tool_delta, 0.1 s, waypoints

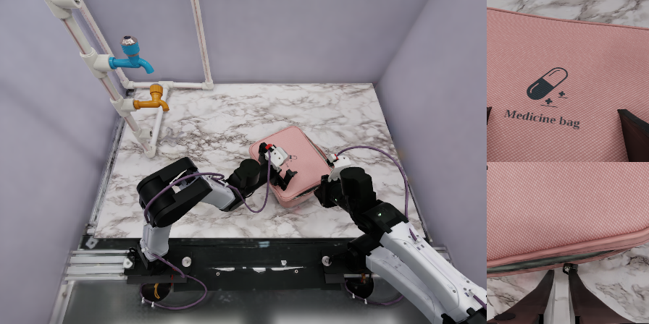R 246 756 317, -31 64 71, 95 14 29, 11. L 145 740 410, 80 7 59, 59 0 -80, 89. Camera 852, 0 87 49, 100 0 0

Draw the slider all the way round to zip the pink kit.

R502505500507500496497 L481500497501492500500
